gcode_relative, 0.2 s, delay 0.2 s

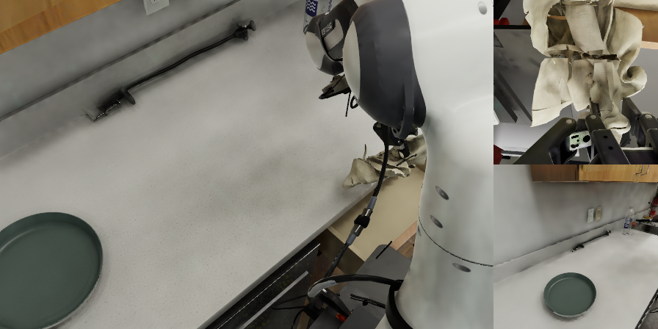R 240 -387 358, -55 8 -83, -3 -100 -7, 29. Camera 41 302 1113, 42 -46 -78, -74 -67 0

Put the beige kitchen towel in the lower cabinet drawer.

G91 G1 X-12.0 Y-12.8 Z-7.8 A-0.4 B2.4 C-1.3 S0.3
